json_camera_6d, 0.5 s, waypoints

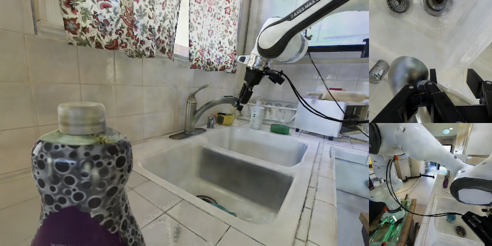R 242 -72 792, -26 85 45, -21 41 -89, 45. Camera 249, 6 -98 -21
{"arm": {"position": [0.242, -0.072, 0.792], "rotation": [0.940, 0.332, -0.074, -0.214, 0.406, -0.889], "gripper": 0.045}}

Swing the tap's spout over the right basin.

{"arm": {"position": [0.242, -0.076, 0.801], "rotation": [0.941, 0.335, -0.056, -0.198, 0.407, -0.892], "gripper": 0.045}}
